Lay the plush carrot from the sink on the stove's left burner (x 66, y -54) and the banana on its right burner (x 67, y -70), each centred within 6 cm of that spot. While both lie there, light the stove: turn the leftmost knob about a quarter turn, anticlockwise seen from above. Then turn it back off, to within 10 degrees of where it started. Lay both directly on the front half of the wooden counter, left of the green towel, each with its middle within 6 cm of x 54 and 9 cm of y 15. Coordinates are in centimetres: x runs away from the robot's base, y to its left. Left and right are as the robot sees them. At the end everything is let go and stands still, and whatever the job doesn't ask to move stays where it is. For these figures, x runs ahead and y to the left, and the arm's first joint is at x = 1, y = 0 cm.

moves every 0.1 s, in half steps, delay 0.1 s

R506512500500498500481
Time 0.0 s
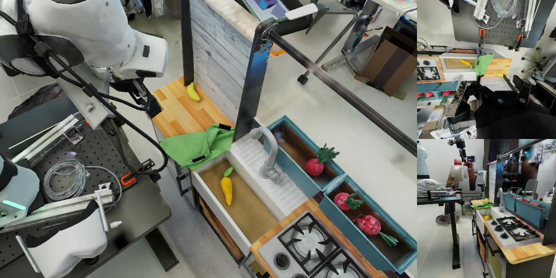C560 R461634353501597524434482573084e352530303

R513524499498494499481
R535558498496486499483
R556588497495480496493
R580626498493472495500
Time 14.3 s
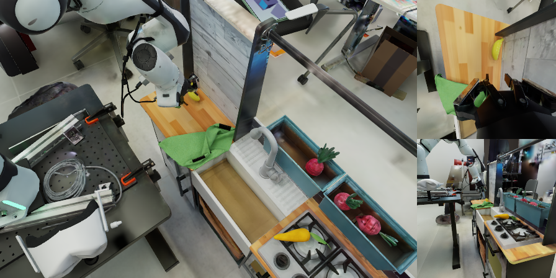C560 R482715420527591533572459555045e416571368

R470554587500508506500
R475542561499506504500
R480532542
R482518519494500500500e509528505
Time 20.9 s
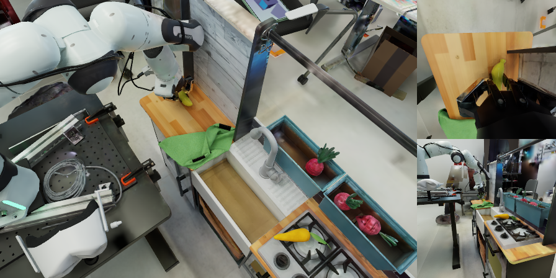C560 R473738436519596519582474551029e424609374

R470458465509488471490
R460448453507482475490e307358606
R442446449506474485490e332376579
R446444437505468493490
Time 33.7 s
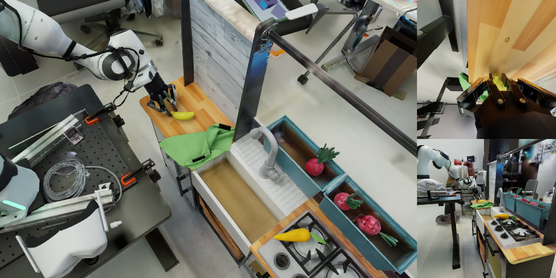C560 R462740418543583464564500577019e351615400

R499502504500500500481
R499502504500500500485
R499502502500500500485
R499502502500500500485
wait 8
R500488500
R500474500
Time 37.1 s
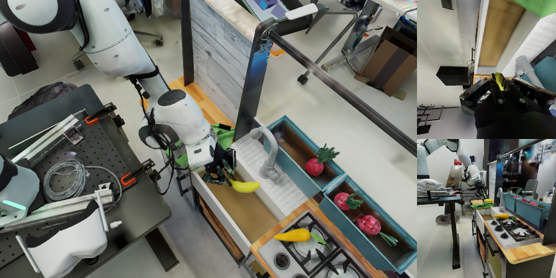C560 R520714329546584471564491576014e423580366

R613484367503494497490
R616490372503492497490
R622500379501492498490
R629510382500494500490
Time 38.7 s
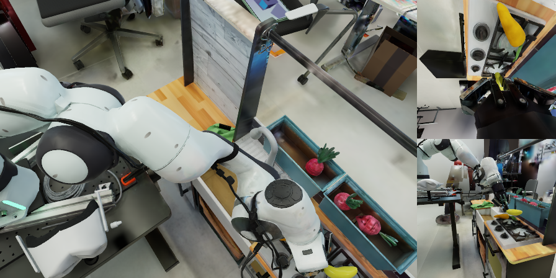C560 R576713274544585472563493577014e445613318

R519554494498496499490
R504566500499496502490
R497564503
R494558504
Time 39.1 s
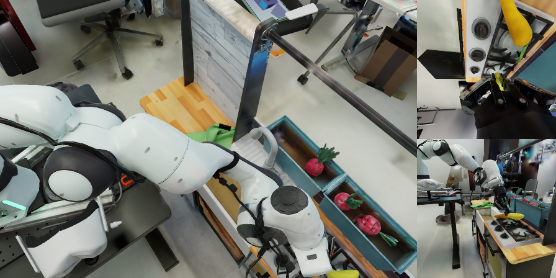C560 R577718273543586472563493577014e444621315

R497540503
R501526503
R504516500
R504512500
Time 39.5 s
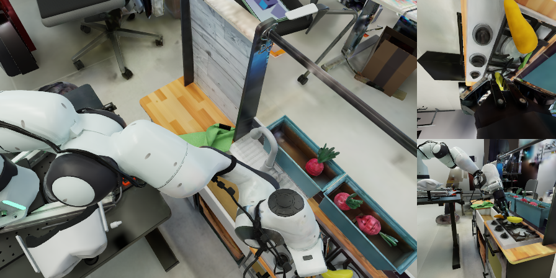C560 R576722274542586473563494578014e443625314

R503514499
R501516498
R501516498
R501512498
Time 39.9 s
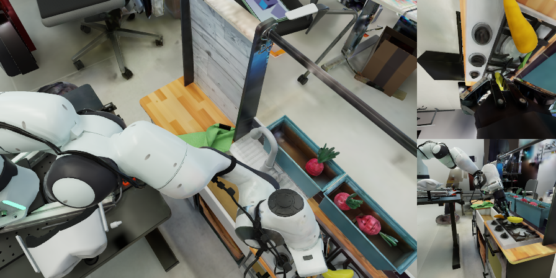C560 R577723274543586473562494578014e443626313

R503506499
hold
R504496500
R503494499
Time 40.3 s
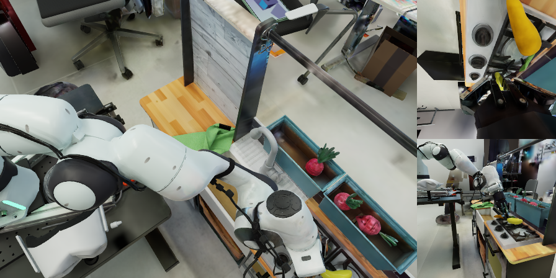C560 R577724273543586473562494578014e442628313

hold
hold
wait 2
R500506500499500497490
R504512501498500493490
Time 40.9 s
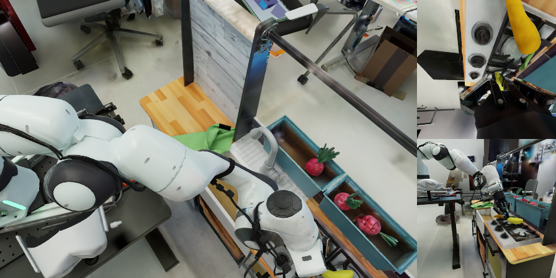C560 R577724273544586473562493578014e442629313

R504518500498500489490
R504524500497500486490
R504524501497500486490
R504522501496500488490
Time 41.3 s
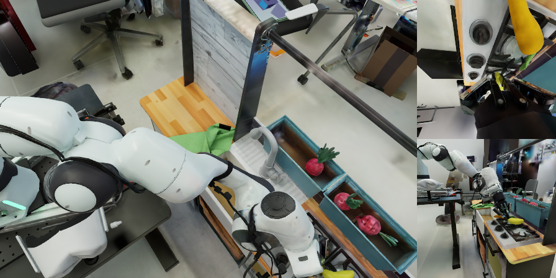C560 R578725273548583472562491578014e442631313

R503520503498500489490
R504516506498500489490
R504514508499500491490
R501514509
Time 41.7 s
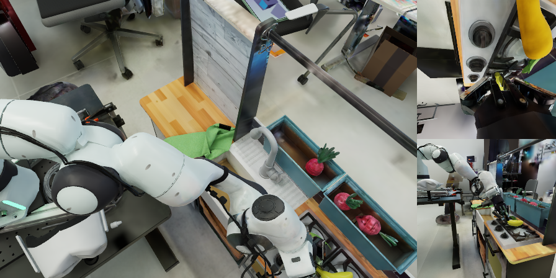C560 R578728272553580471561488578014e441634312

R499512508
R499510508
R500506506
R500504506e500500494
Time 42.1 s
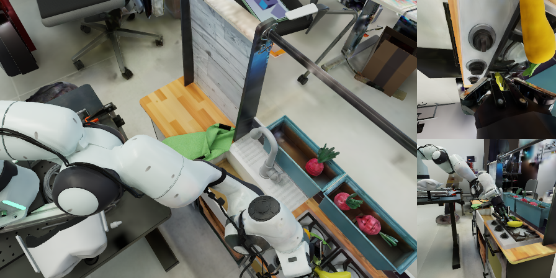C560 R577730273554579471561488578014e440636312

R502502507e500500494
R500502504
hold
hold
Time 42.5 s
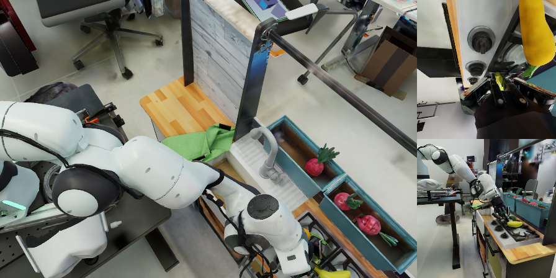C560 R577731273554579470561488578014e440636312

hold
hold
R501496503
hold
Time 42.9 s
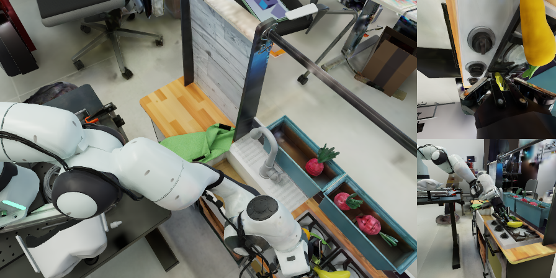C560 R577731273554579470561487578014e440636311

hold
hold
hold
R496504499
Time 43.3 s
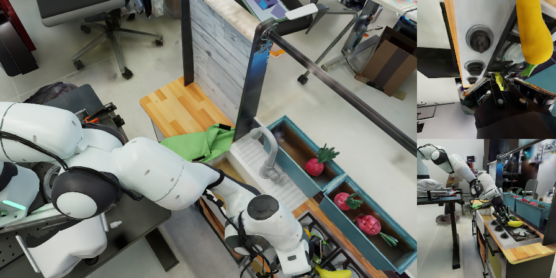C560 R578730274555578471561487578014e440636311

R496504499
R496504499499500504514
R496504499499500504510
R496504499499500502510
hold
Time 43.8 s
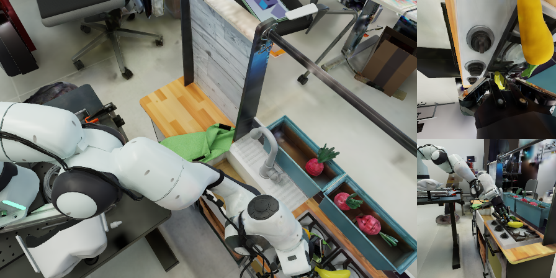C560 R578731274554579471561487578022e440636311

hold
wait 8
R504490500
R509482499
R509474499
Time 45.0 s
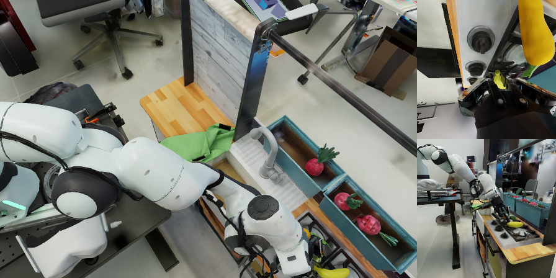C560 R578731273554579470561488578024e440635311

R507470498
R496462500
R485454505502500507500
R454458519508498524518
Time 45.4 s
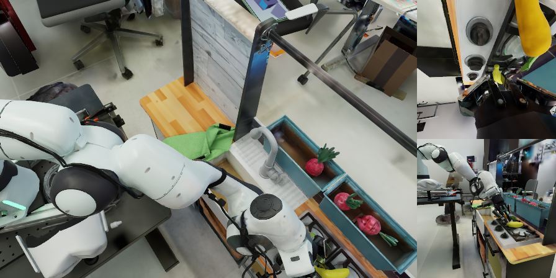C560 R579726272554578470562487578024e441631312

R424462532514496542518
R395474542521496559516
R375480550526496569507
R377494550527494565500
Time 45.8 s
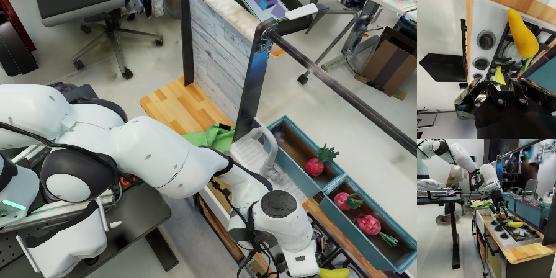C560 R568722275534591476564496576042e444615315

R385510545525494560500
R421536528518494539500
R455558511511496521500
R480564501505496508500
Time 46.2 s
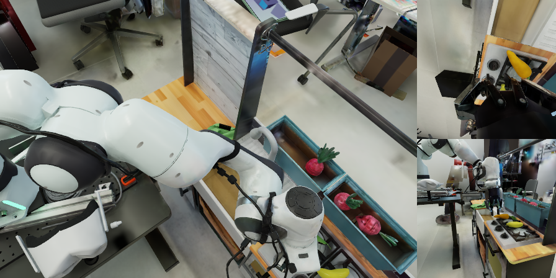C560 R554724281510599486564505577042e445607315

R497562497503496503500
R508550496
R517540495
R521526495
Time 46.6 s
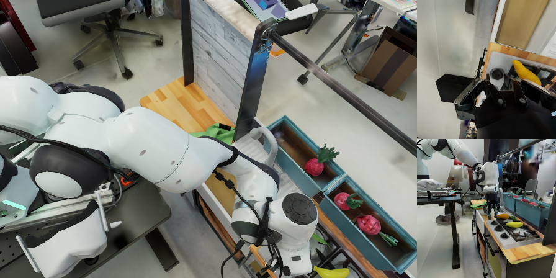C560 R551731281507599486564506577042e445610314

R521516495
R521510495
R518508496
R517508495
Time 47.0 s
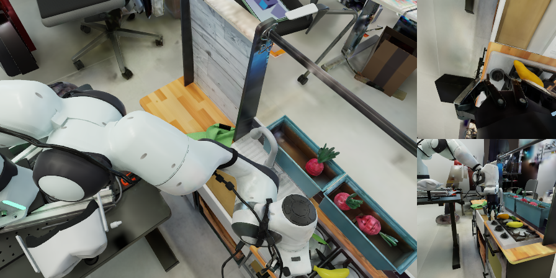C560 R552732281507599486563506577042e445612313

R516510497
R517508495
R518502498
R517496500
